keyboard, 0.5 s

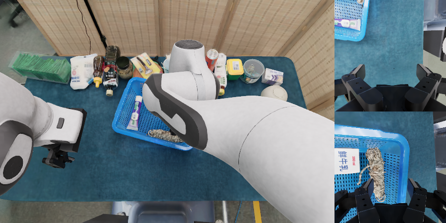R 28 676 214, -7 94 -34, -20 -35 -92, 56. L -263 529 117, -1 100 0, -7 0 -100, 85. Camera 843, 0 93 37, 100 0 0

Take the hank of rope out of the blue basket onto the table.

R> a12 f9 w9 k1 e1 x1
